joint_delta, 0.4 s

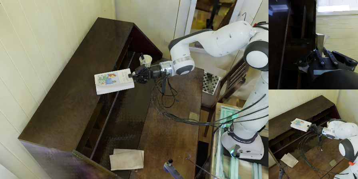R joints -25 4 4 -138 120 117 -58, 628 -57 268, 87 48 -9, 8 4 100, 26. Camera 378 709 1137, 18 -61 -77, -96 -29 0

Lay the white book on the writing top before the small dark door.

R477392476403462483521475
